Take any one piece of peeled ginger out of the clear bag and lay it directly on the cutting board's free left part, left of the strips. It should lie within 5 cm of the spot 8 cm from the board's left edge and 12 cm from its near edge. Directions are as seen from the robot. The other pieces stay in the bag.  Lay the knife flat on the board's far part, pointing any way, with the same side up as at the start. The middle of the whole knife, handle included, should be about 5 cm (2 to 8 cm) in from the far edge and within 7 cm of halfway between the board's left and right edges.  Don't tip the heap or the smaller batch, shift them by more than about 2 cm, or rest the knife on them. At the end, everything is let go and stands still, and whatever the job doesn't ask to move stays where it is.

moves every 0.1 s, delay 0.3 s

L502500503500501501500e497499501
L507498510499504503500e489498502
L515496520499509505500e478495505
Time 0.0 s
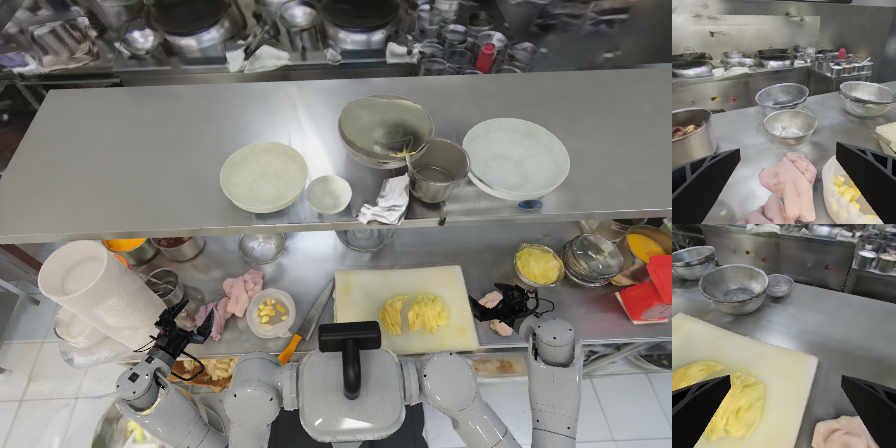C558 R606769357467557575591498541089e603738234 L398768348530528591595499469090e435783247

L523496528498513508500e468491508
L531498533497516510500e460487511
L539501535496518513500e454482515
L546505534494521515500e451477519
L550512529493522516500e449471523
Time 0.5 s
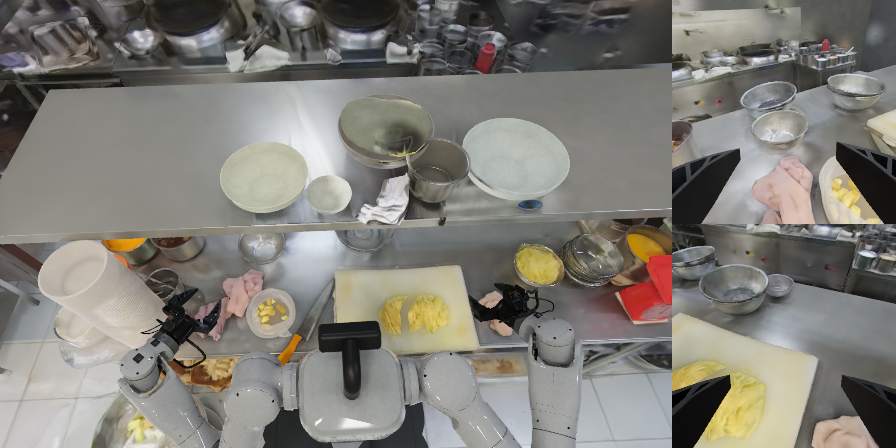C558 R606769357467557575591498541089e603738234 L406767359542534584588507454090e424779250

L551520522492522518500e450465526
L550529512490523519500e453460528
L544535503489522519500e458456531
L535540495489520520500e464453531
L526543488489518520500e470452531
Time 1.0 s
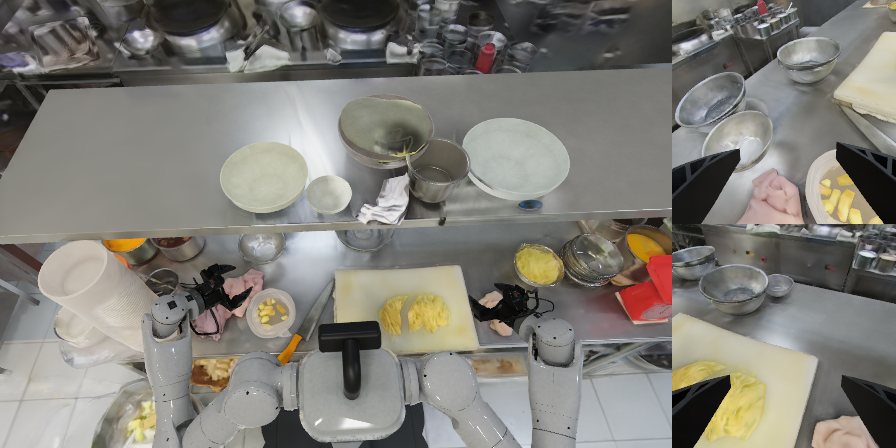C558 R606769357467557575591498541089e603738234 L431776372556559559560520423090e401764260

L517542483489517519500e477453530
L507540480489515518500e483456528
L498534480491512516500e488461524
L493527482493509513500e493467518
L493521485494506510500e496476513
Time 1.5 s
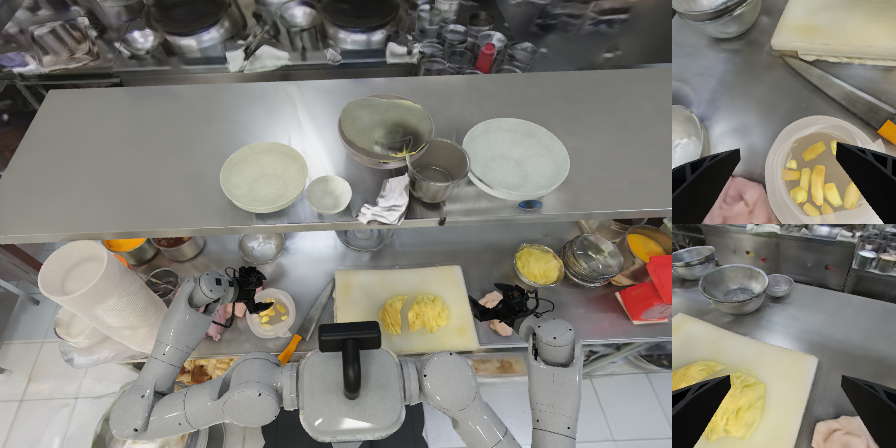C558 R606769357467557575591498541089e603738234 L443797366546585527527516405090e386743273

L496513490496504506500e498486508
L498503497e499493503
hold
hold
hold
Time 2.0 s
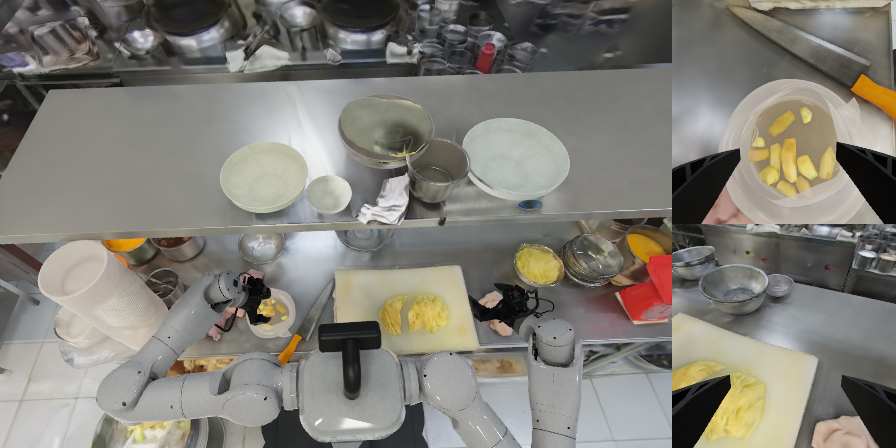C558 R606769357467557575591498541089e603738234 L441806361535592516515511402090e383731281

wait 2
L500506501500500500494
L499512502500500500494
L497516501500500501488
L497515502500500501488
L497516500499500501488
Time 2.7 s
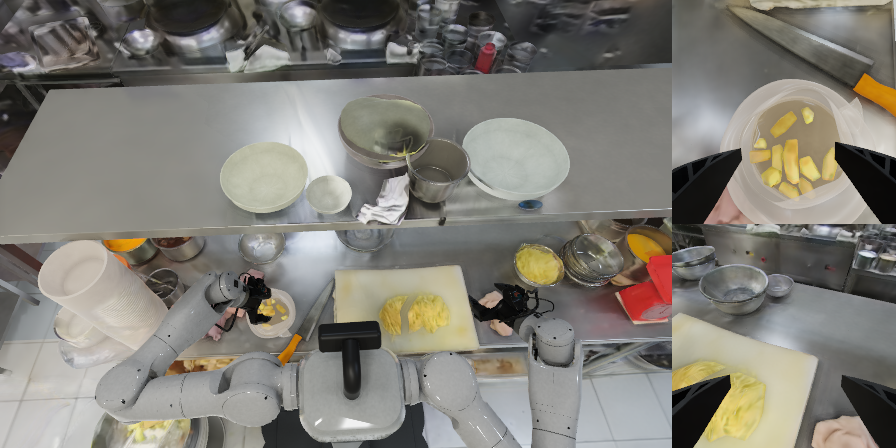C558 R606769357467557575591498541089e603738234 L441808361535592516515511402085e383727283

L495517499498501502488
L497513498498501501488
L497513498499500501488
L499515498499500500488
L499516498499500500488
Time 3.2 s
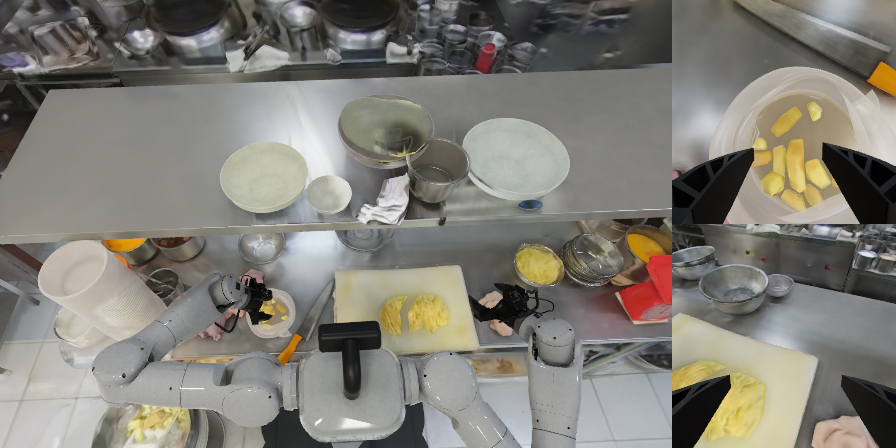C558 R606769357467557575591498541089e603738234 L441814362535592516514512402062e383717290

L498516498499500501488
L499516498499500500488
L499515498499500500491
L498510497499500501488
L499504498499500501488
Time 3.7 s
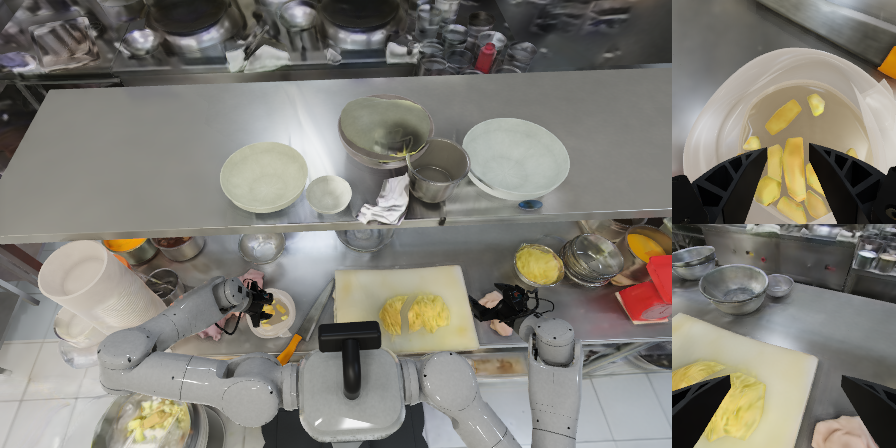C558 R606769357467557575591498541089e603738234 L441821363535592516515512402040e384714295

L499501500500500500488
L499500500500500500488
L499500501500499500488
L499500501500499500489
L499500500500500500491
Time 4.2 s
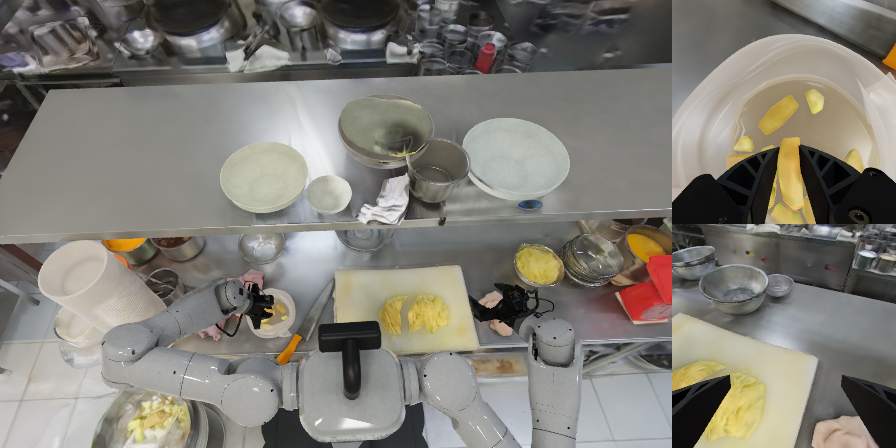C558 R606769357467557575591498541089e603738234 L441824362535592515514511402019e385714298

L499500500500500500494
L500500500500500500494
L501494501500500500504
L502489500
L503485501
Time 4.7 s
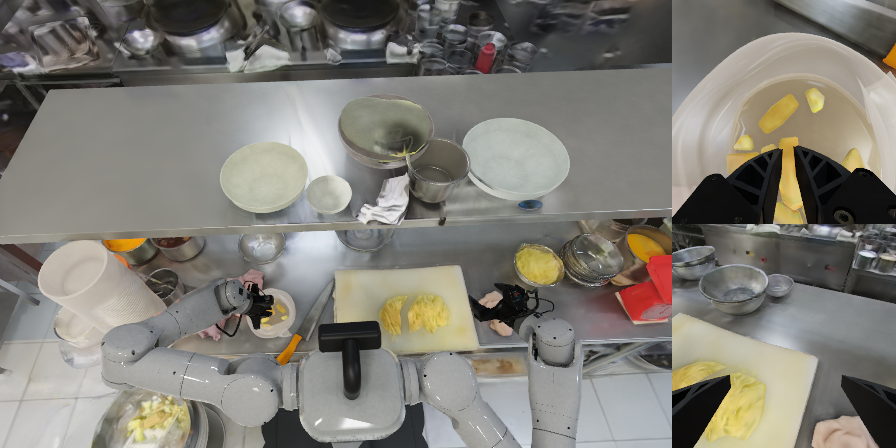C558 R606769357467557575591498541089e603738234 L440824362535592515515511402016e384714297

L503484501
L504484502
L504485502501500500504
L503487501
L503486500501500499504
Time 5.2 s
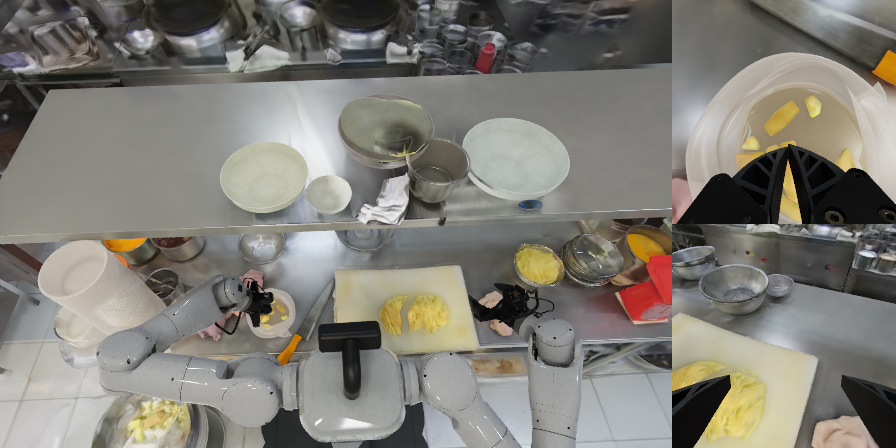C558 R606769357467557575591498541089e603738234 L441817362535593515515510402010e384715293

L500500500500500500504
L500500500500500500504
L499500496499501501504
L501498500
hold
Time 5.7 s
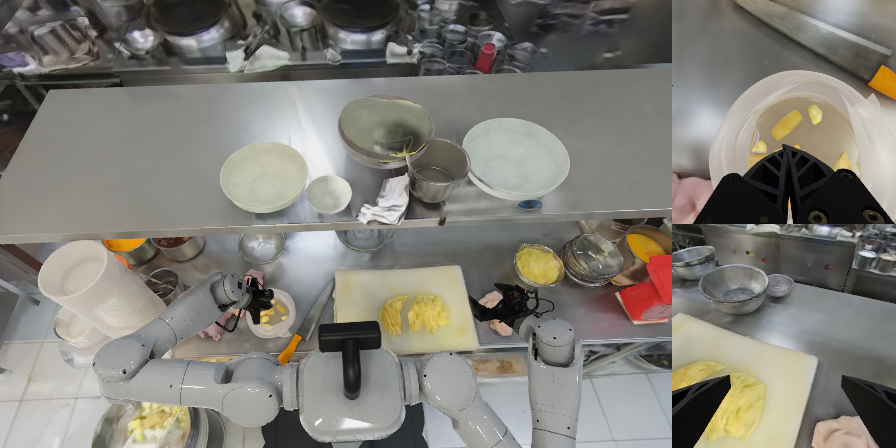C558 R606769357467557575591498541089e603738234 L441814362534593515515510402000e383716291

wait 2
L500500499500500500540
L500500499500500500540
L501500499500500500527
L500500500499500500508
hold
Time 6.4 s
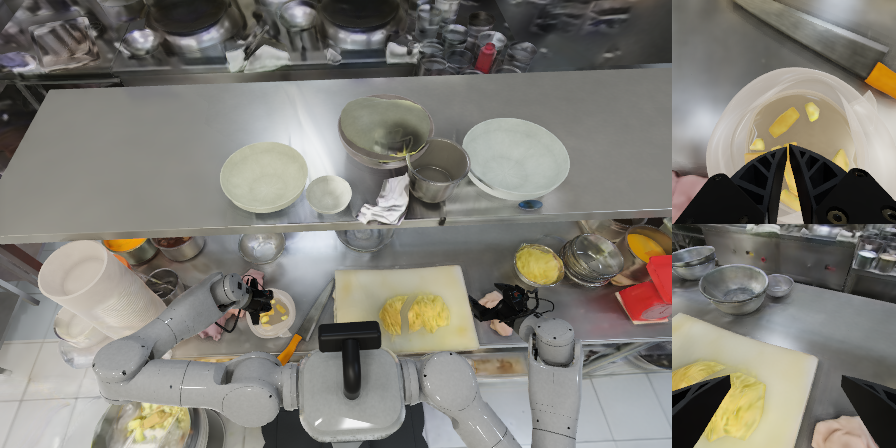C558 R606769357467557575591498541089e603738234 L441813362534593516515511402031e383716290

hold
hold
hold
hold
hold
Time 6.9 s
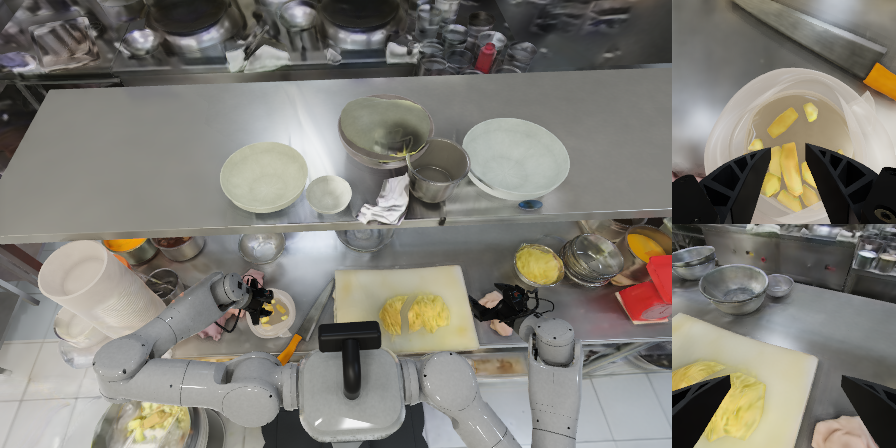C558 R606769357467557575591498541089e603738234 L441813362534593515515510402039e384714293

hold
L498501500497496504500
L496503500494493509500
L496504499492493511500
L496505498491493511500
L498509499495497507500
L500514499
L500516497
L500516498
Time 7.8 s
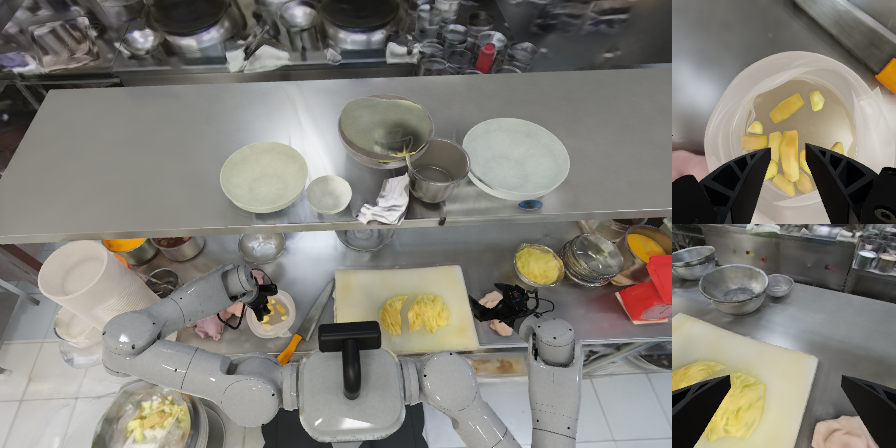C558 R606769357467557575591498541089e603738234 L439815363518598508526503404039e387708303

L500515498
L500515498
L500511498
L500505498499500500494
L500501499500500500494
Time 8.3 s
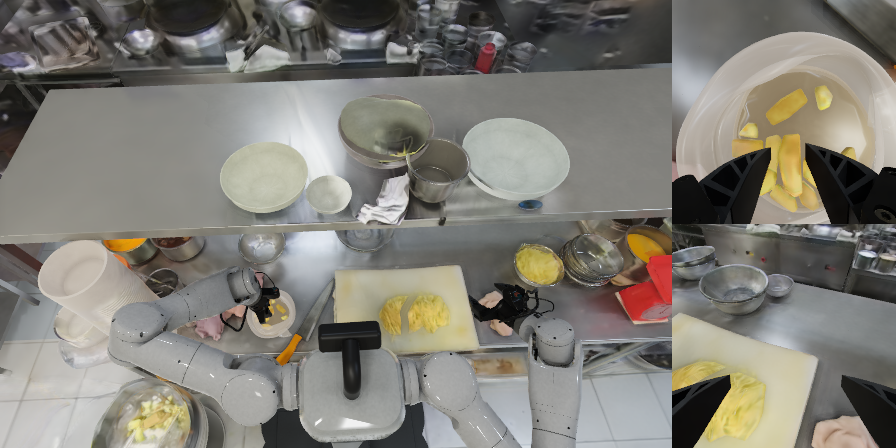C558 R606769357467557575591498541089e603738234 L439823363518598507526503403039e389708308

L500501499500500500488
L500500498500500500488
L500500498499500500488
L500501498499500500488
L500501499500500500488
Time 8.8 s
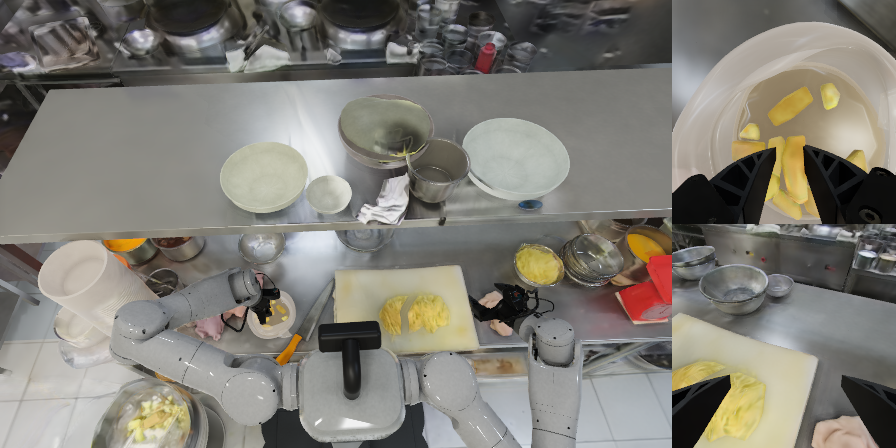C558 R606769357467557575591498541089e603738234 L439824363518598508526503403026e389709309

L499501500500500500489
L499501500500500500491
L499501499500500500494
L499501499500500500495
L500494500500500500504
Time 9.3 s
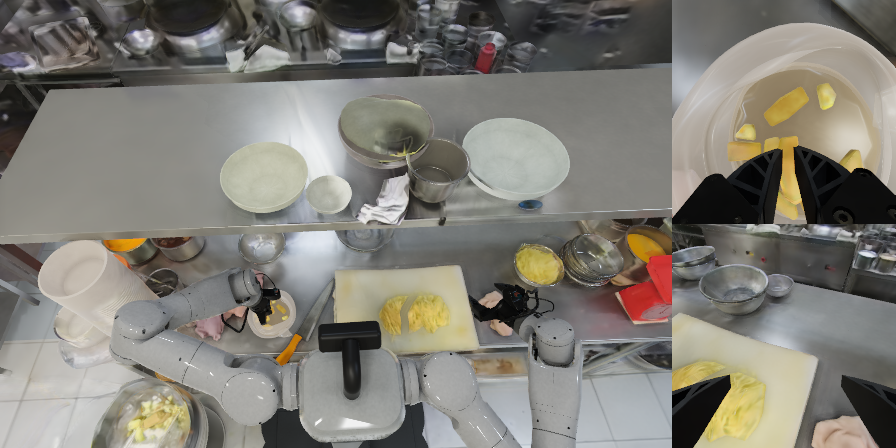C558 R606769357467557575591498541089e603738234 L439824362518598507526502403015e389709309

L502488500
L504484501
L504484502
L504484502
L504483502
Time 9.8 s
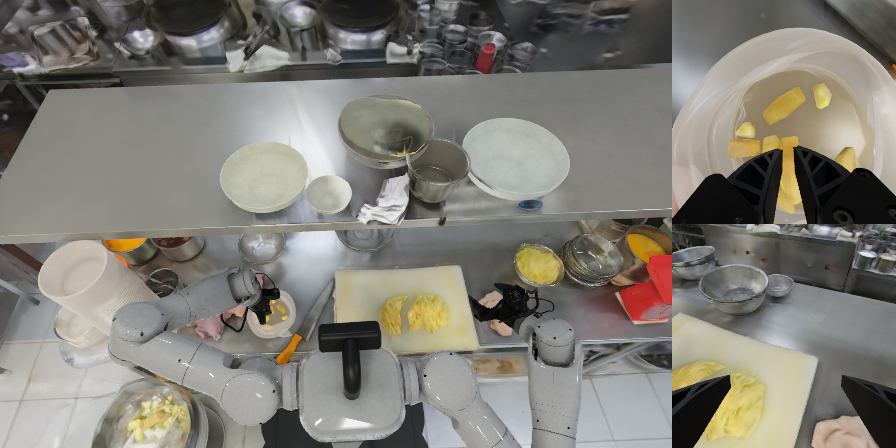C558 R606769357467557575591498541089e603738234 L440821362518598507526502403015e388708307

L504485502
L504485503
L504484502
L505483502
L505483502
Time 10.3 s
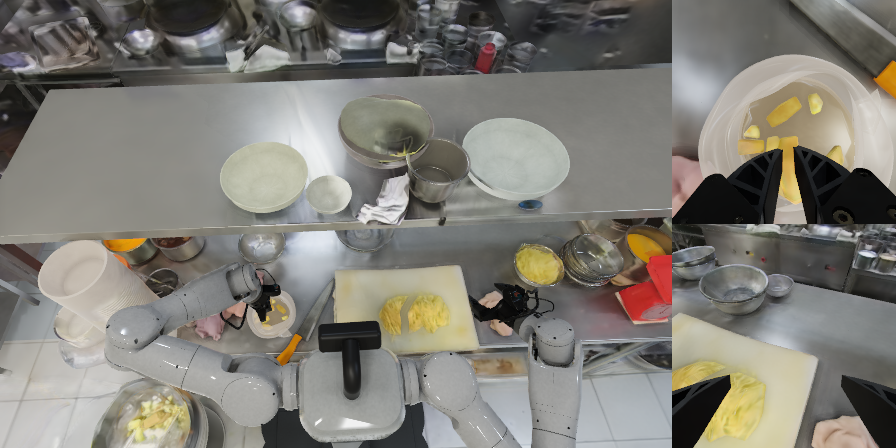C558 R606769357467557575591498541089e603738234 L441814362518598507526502403015e388706305

L505483502
L505483502
L504484502
L503490502
L502495502
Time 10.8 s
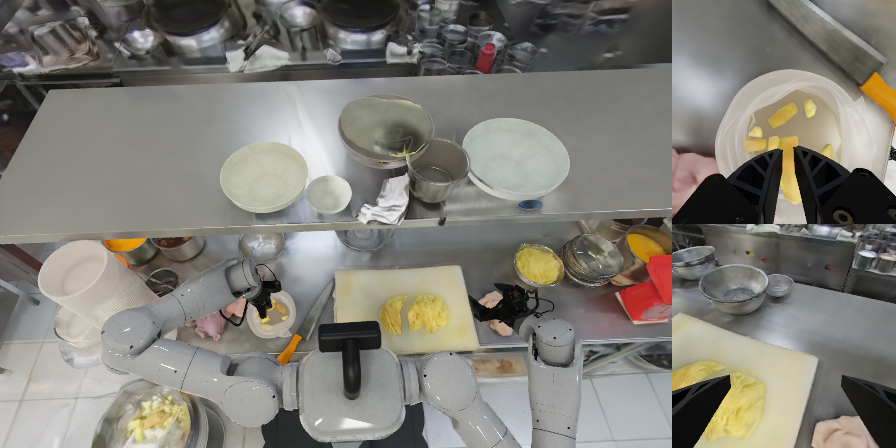C558 R606769357467557575591498541089e603738234 L442807362517598506526502403015e388705302

L502498501e502496501
L502498501e502496502
L501498501
L501498501
hold
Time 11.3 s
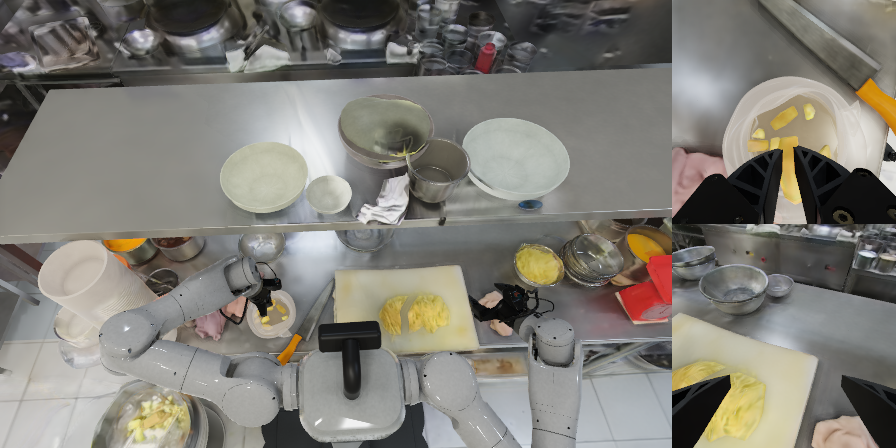C558 R606769357467557575591498541089e603738234 L443804362518598507526502404015e388704302

hold
hold
hold
hold
L502499501e502498502
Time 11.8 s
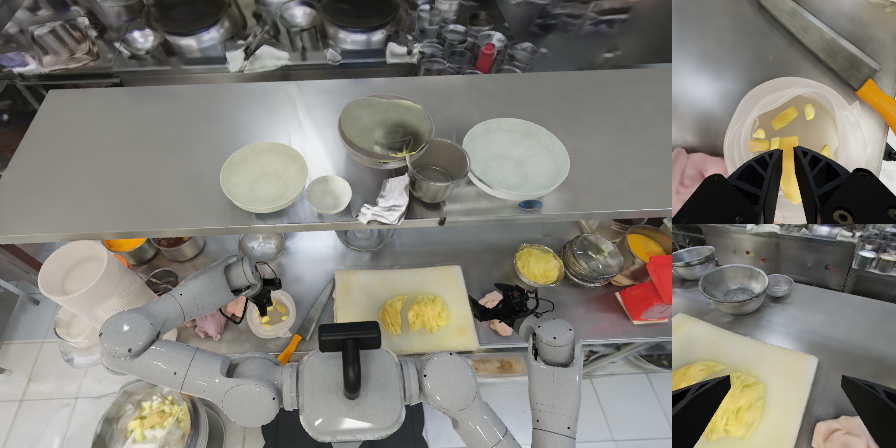C558 R606769357467557575591498541089e603738234 L443804362518598507526502403015e389702303

L506497504e505492508
L513494508501502500500e511485515
L520492511502504501500e517479522
L527491512502505501500e524474528
L536491512501505501500e531472533
L543493512501505501500e539472536
L552497508501506501500e547473537
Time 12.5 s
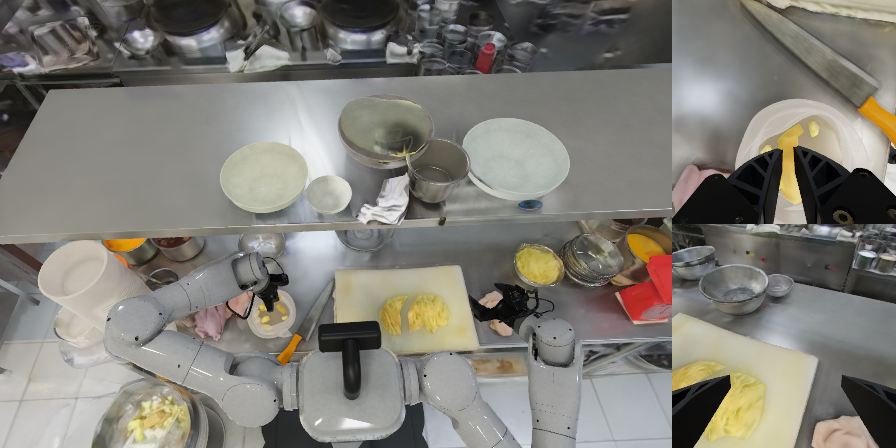C558 R606769357467557575591498541089e603738234 L452800367519598509522504403015e396695311

L557501502501506501500e554475537
L561506496500506500500e560479534
L562511490499505501500e563485531
L561515483499504501500e565491527
L559519476499504501500e565496521
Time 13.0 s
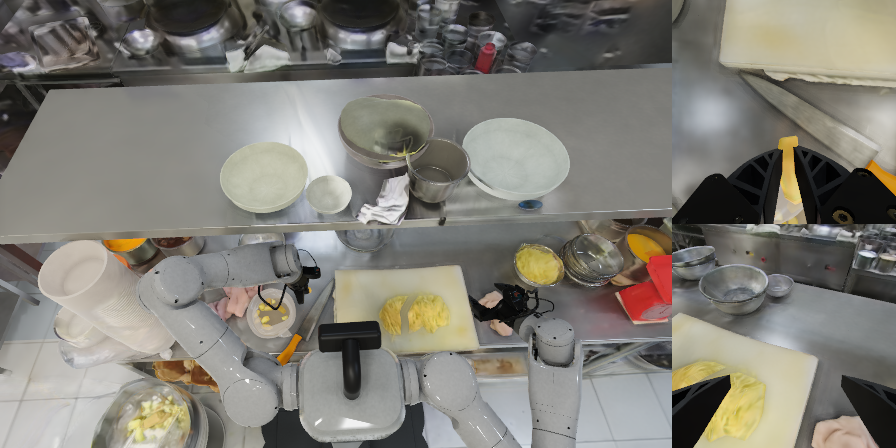C558 R606769357467557575591498541089e603738234 L480798371521597509515506401015e419683328

L552521472498503502500e562500516
L545522470498502502500e557504511
L537521471e550506507
L529519473499501502500e541507504
L520515478e530507502
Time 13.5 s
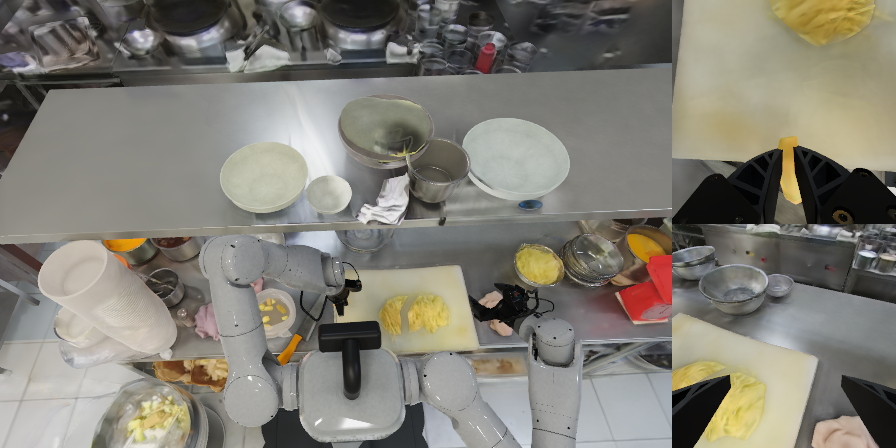C558 R606769357467557575591498541089e603738234 L509807360520598506512504401015e448679339

L512509486499501501500e518505501
L504504494e507502501
L502501499
hold
hold
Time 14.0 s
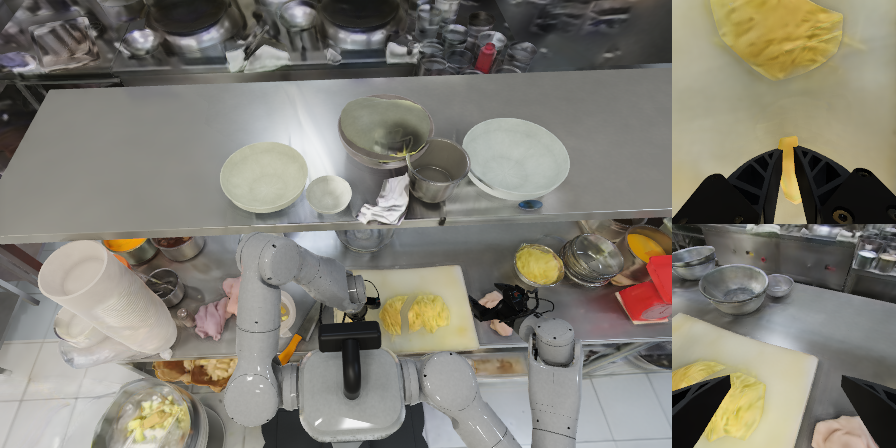C558 R606769357467557575591498541089e603738234 L518813352518598505511503401015e462682340

hold
L501504500
L500507500
L500507500
L499505501
L499503501500500500527
L499502501500500500527
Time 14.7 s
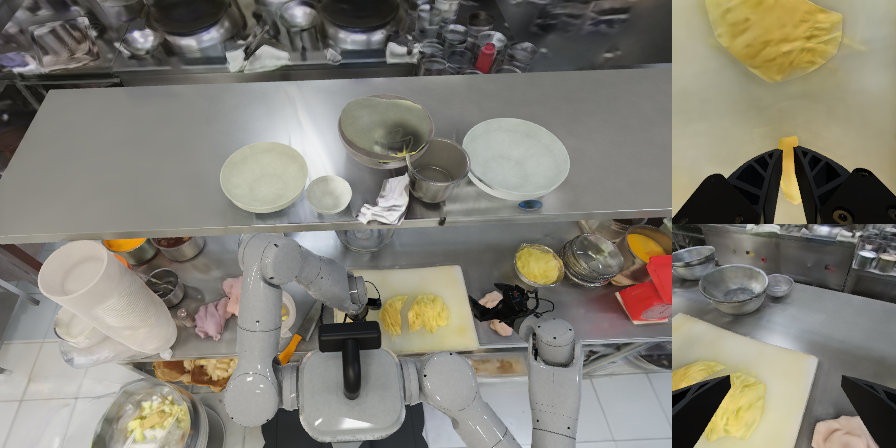C558 R606769357467557575591498541089e603738234 L518815352519598505511503401015e463683341

L499501501500500500517
hold
hold
hold
hold
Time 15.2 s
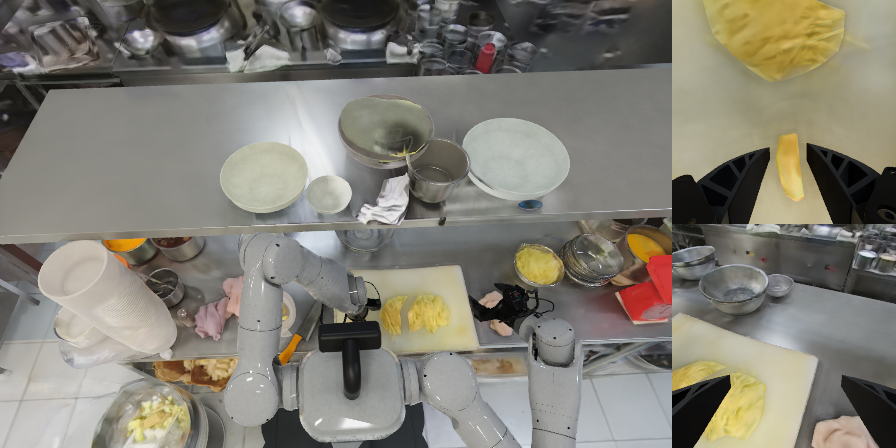C558 R606769357467557575591498541089e603738234 L518815352519598505511503401041e463683341

L500494500
L500488500
L500484501
L501483501
L501483500
L501487500
L501493501
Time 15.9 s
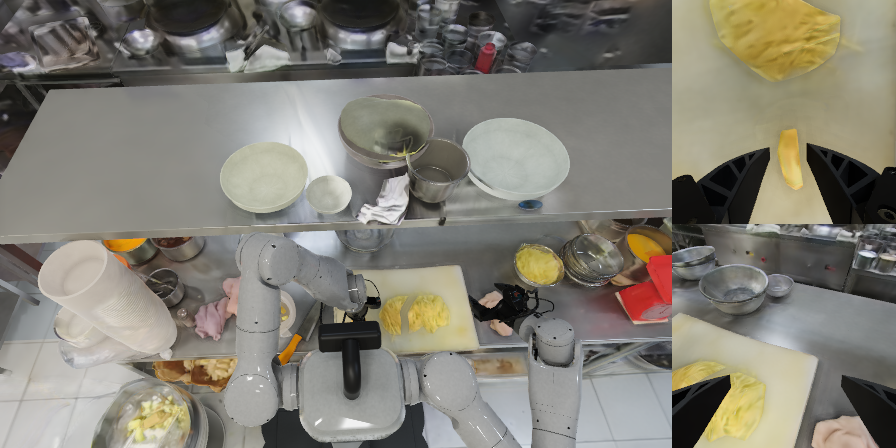C558 R606769357467557575591498541089e603738234 L518811352518598504511502401041e462681340

L501497500
hold
hold
L496498504e498498499
L486497514502498501500e494495496
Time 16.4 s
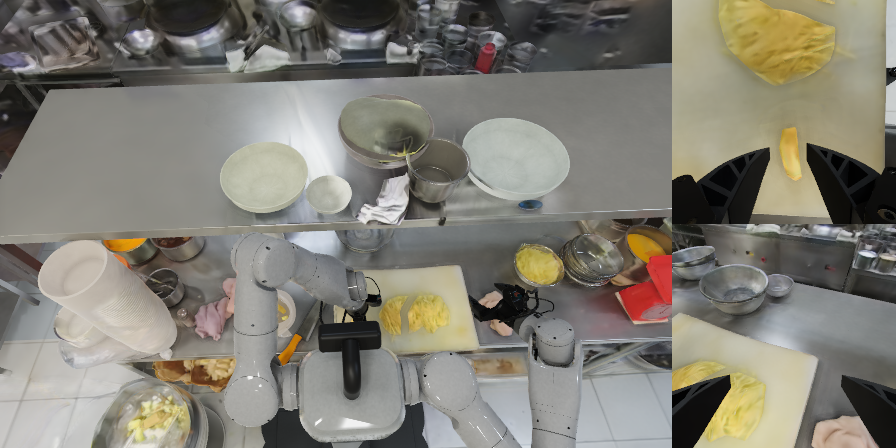C558 R606769357467557575591498541089e603738234 L518808352519598505511503401041e460677337

L470495529505495502500e489490492
L455491540507493503500e484485488
L440485547508491503500e479482483
L429479549509489503500e475479479
L419475546509487503500e472479474
L414471539509486502500e469479470
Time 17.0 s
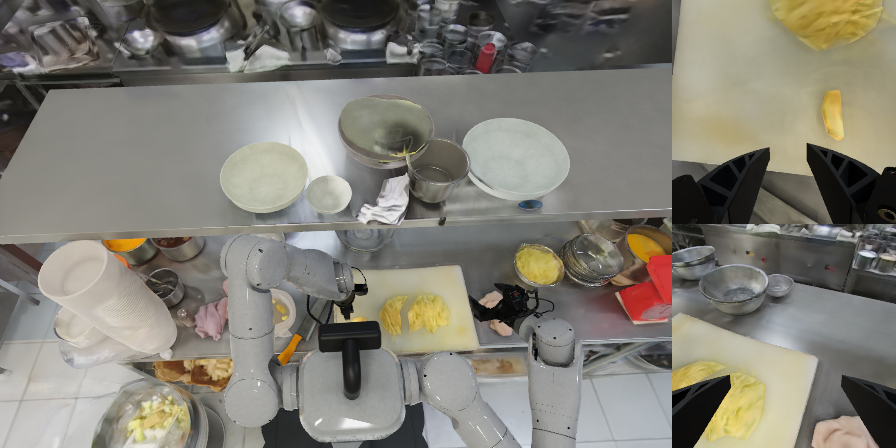C558 R606769357467557575591498541089e603738234 L501804366515598514519511402041e454673333

L411469528508485501500e467481467
L412469516506485499500e467483464
L417472505505485498500e467486462
L425477494505486497500e468490461
L436483485503488494500e470494462
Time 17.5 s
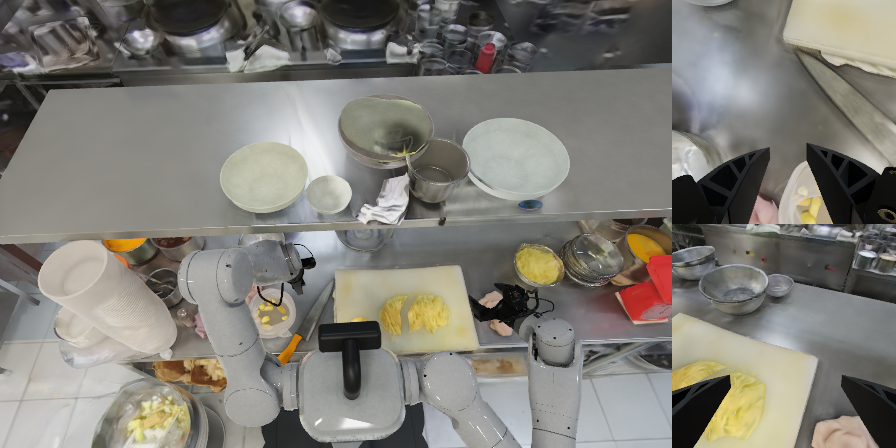C558 R606769357467557575591498541089e603738234 L457791382507596529541524412041e440664318

L447488479502489493500e472497464
L458493477502490493500e475500466
L470497476501492493500e478502471
L479500479501494493500e483503476
L487501484501496494500e487503483
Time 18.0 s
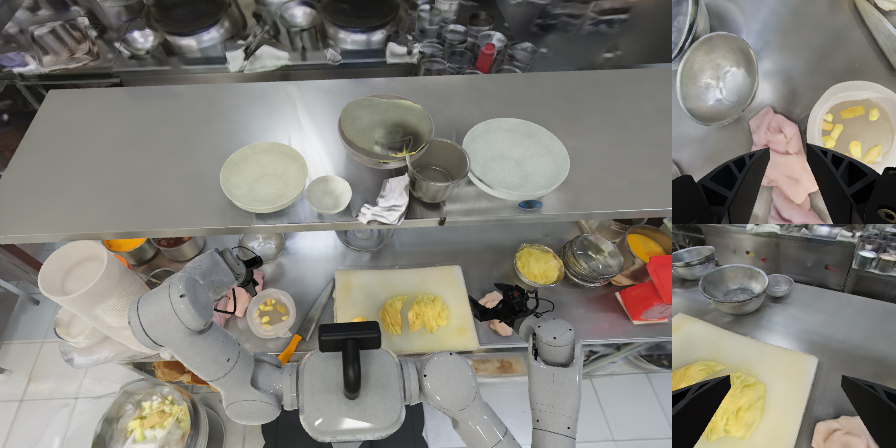C558 R606769357467557575591498541089e603738234 L426784373508593535560523423041e426661301

L493501490500497497500e492502490
L498500496e497501495
hold
hold
hold
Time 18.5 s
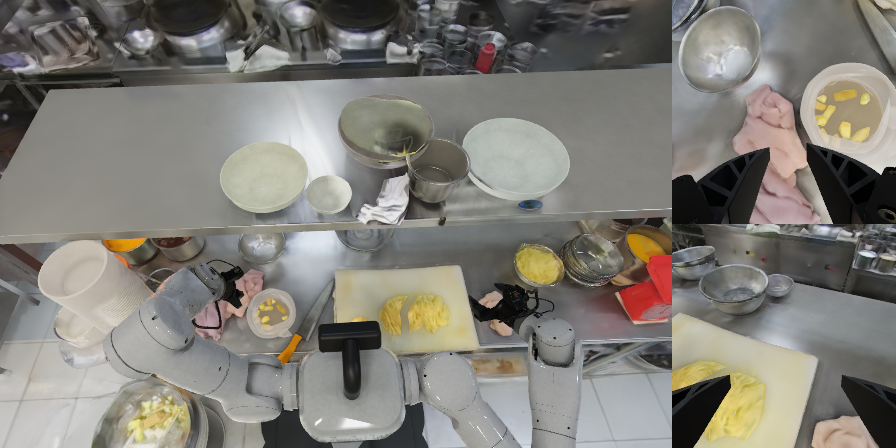C558 R606769357467557575591498541089e603738234 L419784366513592536566519428041e420661292

hold
R499500501e501500501
R498501503499498499500e505498504
R495502506498495498500e510496508
R493504509498493496500e515494512
R490505512497492495500e518493516
R487506514497489494500e522491521
R484507517496487493500e525490526
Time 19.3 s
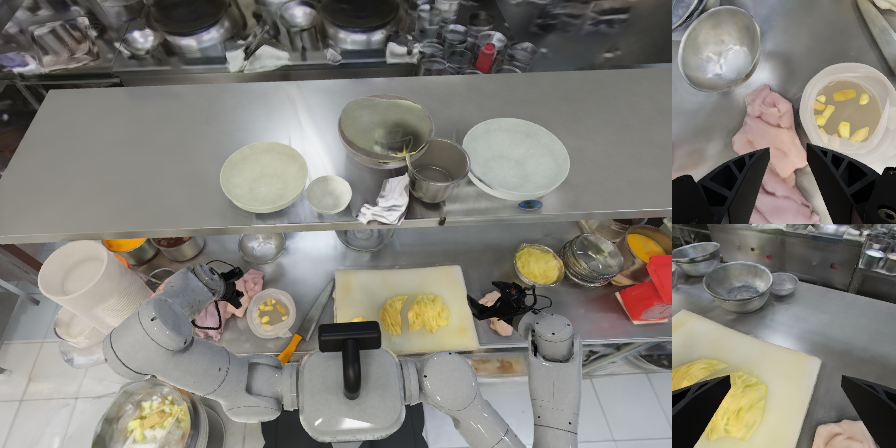C558 R604769359464559573588496547089e607737238 L419784366513592536566519428041e420661292

R480508519496486493500e526489532
R476509520496484492500e527488537
R473512521495482492500e526488542
R468513522495481492500e525489548
R463514521496479491500e522490552
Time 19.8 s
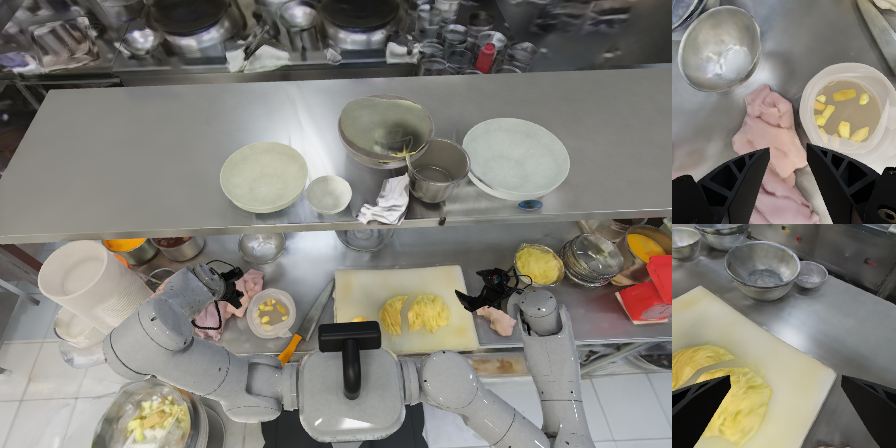C558 R594773367457568559574489566089e618732252 L419784366513592536566519428041e420661292

R459516520496478491500e518491556
R454518519496478492500e513492561
R450519517496477492500e508494564
R446520513497476492500e502497566
R442521510498475493500e496500567
